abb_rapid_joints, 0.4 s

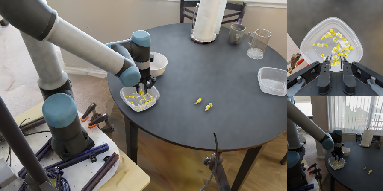R joints -205 -92 137 -136 -90 -62, 386 -31 88, 0 0 -100, 61 -80 0, 22. Camera -208 -646 916, 49 50 -71, 71 -70 0
MoveAbsJ [-204.7,-91.6,137.0,-135.6,-90.3,-62.0], vmax, fine, tool0;
g_MoveTo 21.8;

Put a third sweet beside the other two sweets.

MoveAbsJ [-202.0,-88.7,137.5,-141.6,-90.9,-68.8], vmax, fine, tool0;
g_MoveTo 27.7;
